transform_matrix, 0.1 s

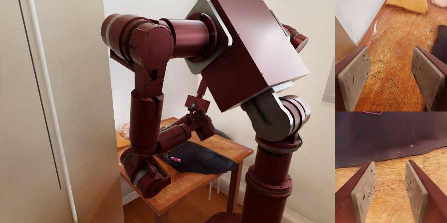R 353 -186 124, 1 40 -91, 100 -3 0, 25. L 258 168 139, 73 23 -65, 30 -95 1, 36. Camera -406 633 586, 72 -60 -34, -64 -77 0
right matrix: 0.031 0.999 0.012 0.353 0.914 -0.033 0.404 -0.186 0.404 -0.001 -0.915 0.124; gripper: 0.025
left matrix: 0.617 0.303 0.726 0.258 0.203 -0.953 0.225 0.168 0.761 0.009 -0.649 0.139; gripper: 0.036

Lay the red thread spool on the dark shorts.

right matrix: 0.033 0.999 0.008 0.352 0.914 -0.033 0.404 -0.181 0.404 -0.006 -0.915 0.125; gripper: 0.026
left matrix: 0.621 0.300 0.724 0.261 0.207 -0.954 0.218 0.183 0.756 0.015 -0.654 0.143; gripper: 0.037
